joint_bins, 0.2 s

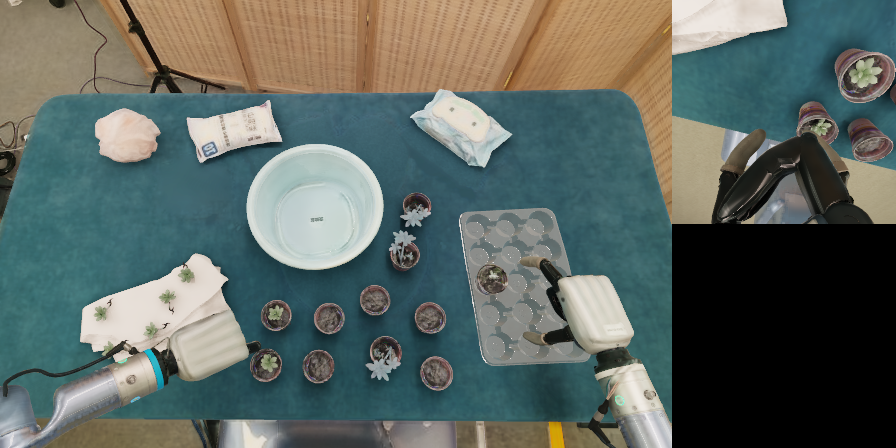R joints 12 -71 3 -100 -81 76 -7, 341 -325 156, 27 63 -72, 94 -1 34, 102, tips -24 72 137, -34 160 141, -29 81 87, -42 78 75, -55 82 61. L joints -46 -66 7 -96 109 46 17, 297 163 93, -25 -8 -97, 28 -96 0, 37, tips 29 90 118, 49 123 135, 46 76 89, 53 76 66, 69 76 56. Camera 209 -26 859, 37 0 -93, -6 -100 -2

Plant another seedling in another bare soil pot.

128 128 128 128 128 128 128 255 128 128 128 128 128 128 128 128 128 128 128 128 128 128 128 136 134 129 132 124 133 123 122 128 128 128 128 128 128 128 128 128 128 128 128 128 128 128
